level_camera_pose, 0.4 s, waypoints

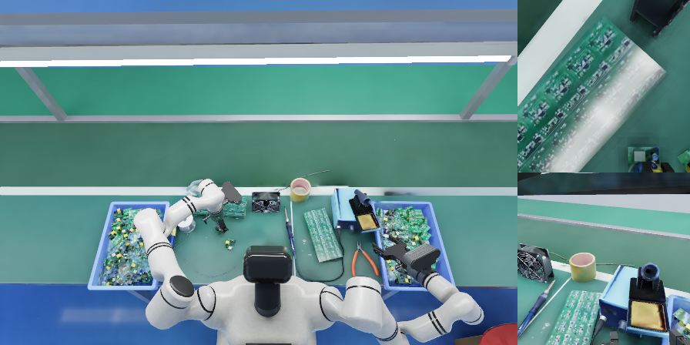R 421 1080 382, -33 57 76, 92 -1 40, 62. L -172 1238 501, 1 100 0, 63 -1 -78, 14. Camera 1279, -1 85 53, 100 1 0
R605770346467557576592499540062 L457810375501600500563499422014

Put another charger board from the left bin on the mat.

L458812375501600500562499422000
